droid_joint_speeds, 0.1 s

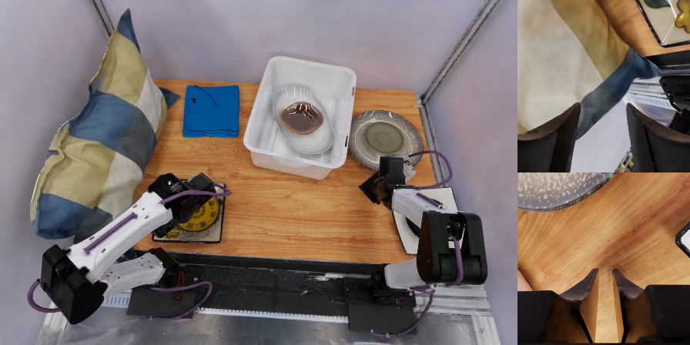R joints 1 85 35 -5 6 46, 323 -298 21, 57 -11 -81, -62 -70 -35, 18. L joints -37 61 50 -89 -40 -1, 124 349 169, 27 59 -76, -55 -56 -63, 50. Camera -142 33 959, 47 2 -88, 6 -100 1

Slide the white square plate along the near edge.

[0.24, -0.10, -0.02, -0.19, 0.34, -0.30, 0.78, 0.00, 0.00, 0.00, 0.00, 0.00, 0.00, 0.42]
